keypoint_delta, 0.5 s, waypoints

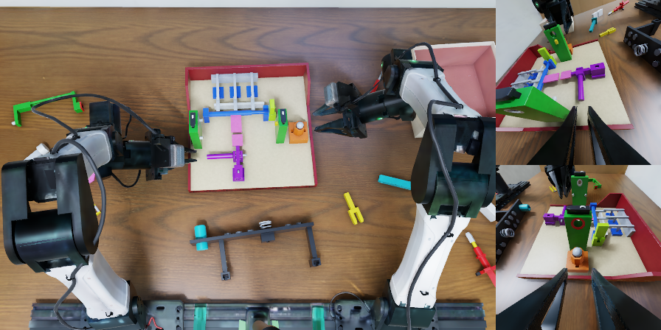R 159 819 380, -85 53 -3, -5 -3 100, 34. L -118 833 305, 88 45 16, 4 26 -97, 16. Camera 900, 0 95 32, 100 0 0

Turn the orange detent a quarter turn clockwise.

R499507498495492501496495492 L500500500501502495500499504
